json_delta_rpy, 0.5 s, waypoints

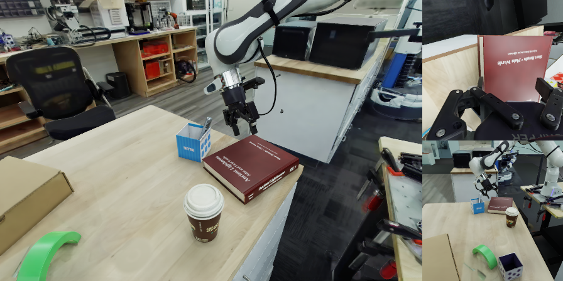R 574 12 75, -46 21 -86, -79 35 50, 88. Camera 377 606 472, 41 -72 -56, -88 -48 -2

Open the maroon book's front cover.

{"arm": {"position": {"x": 0.9, "y": 1.9, "z": 0.1}, "rotation": {"roll": -0.5, "pitch": -0.6, "yaw": 0.3}}}
